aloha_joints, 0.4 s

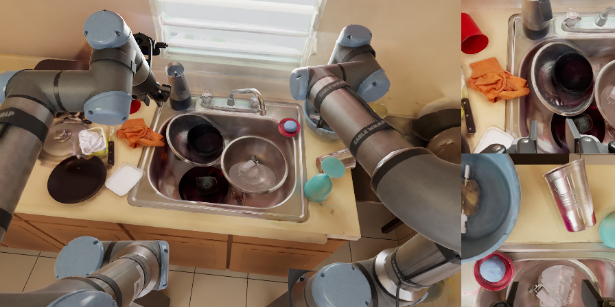R joints -74 -95 -103 -72 90 105, 527 -301 344, 0 0 -100, -100 -1 0, 64. L joints -84 -66 -114 -70 88 5, 420 213 472, 34 0 -94, 1 -100 1, 31. Camera -125 -44 1070, 55 3 -83, 10 -100 3
[-1.459, -1.155, -1.998, -1.217, 1.530, 0.087, 0.35, -1.299, -1.659, -1.792, -1.265, 1.574, 1.829, 0.73]

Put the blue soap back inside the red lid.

done
